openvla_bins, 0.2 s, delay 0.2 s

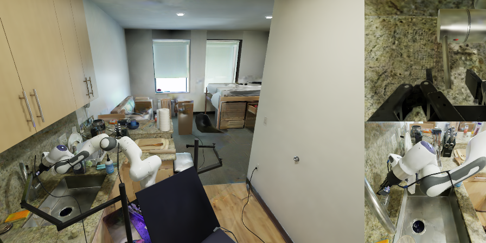R -1156 431 1326, -73 67 14, 13 34 -93, 50. Camera 1156, 0 -94 -34

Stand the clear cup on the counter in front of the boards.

157 123 121 127 141 127 142
